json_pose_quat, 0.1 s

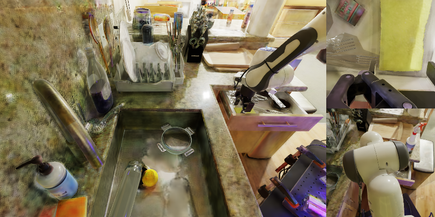R 518 -117 68, 0 1 -100, -85 53 0, 78. Camera 255 618 665, 58 -44 -68, -59 -81 3
{"arm": {"position": [0.518, -0.117, 0.068], "rotation": [0.002, -0.486, 0.874, 0.002], "gripper": 0.078}}

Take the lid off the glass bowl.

{"arm": {"position": [0.517, -0.116, 0.126], "rotation": [0.000, -0.486, 0.874, 0.002]}}
